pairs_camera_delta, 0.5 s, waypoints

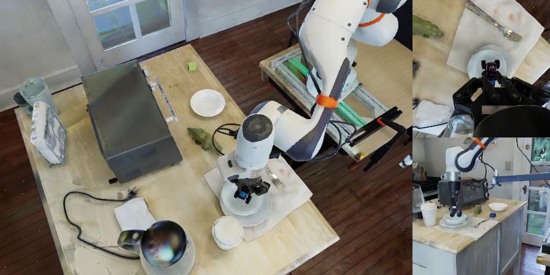R 123 165 993, 2 55 83, 87 40 -29, 34. Camera 1015, 1 -53 -85

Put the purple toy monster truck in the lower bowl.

position x=-6 y=+15 z=+20 rotation rx=+1.5 ry=-0.4 rz=+1.8 grip=-34
